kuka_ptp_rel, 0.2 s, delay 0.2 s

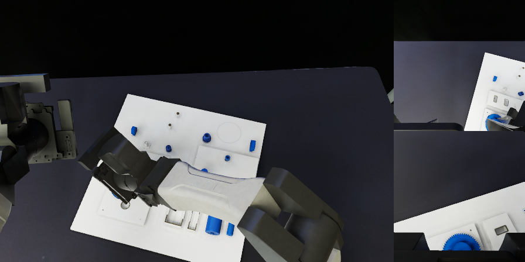R joints 51 118 79 -8 0 0, 315 148 40, 42 54 -73, 79 -62 0, 30. L joints 0 74 70 -41 -1 1, 337 251 219, 71 1 -70, -1 -100 -2, 73. Camera 2 10 820, 49 -5 -87, -9 -100 0

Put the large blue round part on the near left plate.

R: PTP_REL {A1 0.04, A2 -1.36, A3 1.63, A4 -0.51, A5 -0.02, A6 0.06}
R: GRIP(46.8)
